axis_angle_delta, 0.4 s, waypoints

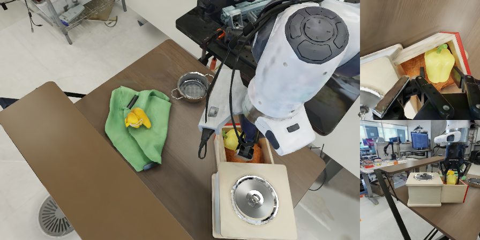R 536 184 86, -1 0 -100, -90 -44 0, 53. Camera 793 226 618, -31 -31 -90, -74 68 2

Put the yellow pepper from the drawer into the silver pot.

position: 0.4 0.2 0.0; rotation: 0.94 0.04 0.33 0.2; gripper: 5.3
